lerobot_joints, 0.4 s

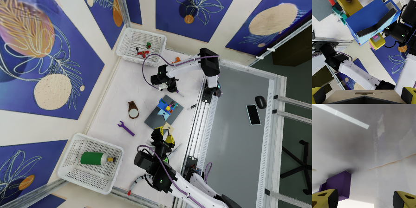R joints 17 116 81 -78 4 -10, 268 -239 36, -36 -18 -92, 46 -89 0, 46. L joints -10 79 67 -55 61 -74, 248 105 235, 1 -89 -45, 77 -28 57, 67. Camera 293 115 847, 8 -22 -97, -95 -31 -1
{"right_j1.pos": 16.9, "right_j2.pos": 115.7, "right_j3.pos": 81.5, "right_j4.pos": -78.3, "right_j5.pos": 4.2, "right_j6.pos": -9.6, "right_grip.pos": 49, "left_j1.pos": -10.2, "left_j2.pos": 78.9, "left_j3.pos": 66.7, "left_j4.pos": -55.3, "left_j5.pos": 61.4, "left_j6.pos": -74.4, "left_grip.pos": 72}

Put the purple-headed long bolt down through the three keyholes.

{"right_j1.pos": 16.9, "right_j2.pos": 109.1, "right_j3.pos": 78.0, "right_j4.pos": -76.8, "right_j5.pos": 1.8, "right_j6.pos": 0.8, "right_grip.pos": 43, "left_j1.pos": -10.2, "left_j2.pos": 78.9, "left_j3.pos": 66.7, "left_j4.pos": -55.3, "left_j5.pos": 61.4, "left_j6.pos": -74.4, "left_grip.pos": 28}
